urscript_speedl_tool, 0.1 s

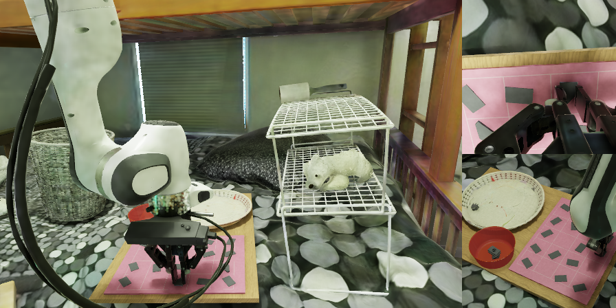R -130 454 577, 1 100 1, -100 1 10, 17. Camera 488, -1 29 96, 100 4 0

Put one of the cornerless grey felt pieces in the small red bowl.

speedl(in_tool([-0.067, 0.037, -0.138, 0.00, 0.00, 0.00]), a=5)
rq_move(255)
